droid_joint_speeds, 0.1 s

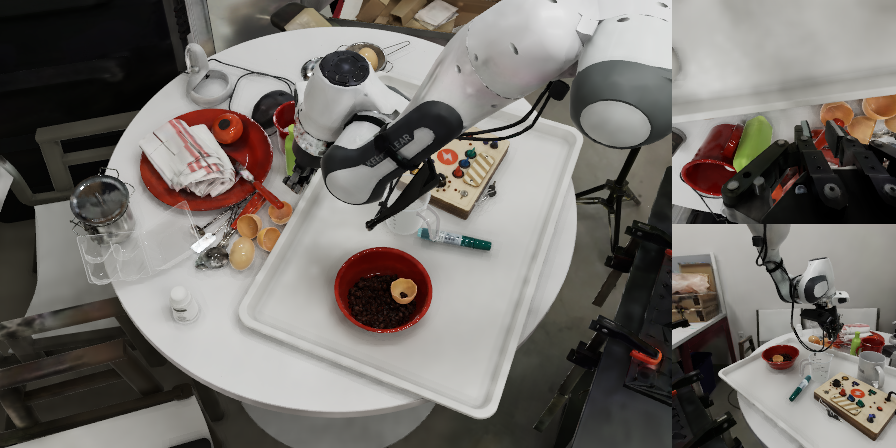R joints 7 59 -8 -87 6 161 5, 757 9 92, 26 -3 -96, 10 99 -1, 19. Camera 321 713 1148, 26 -51 -82, -89 -45 -1

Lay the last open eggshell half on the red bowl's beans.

[-0.03, 0.12, 0.01, 0.17, 0.01, -0.06, -0.01, 0.78]
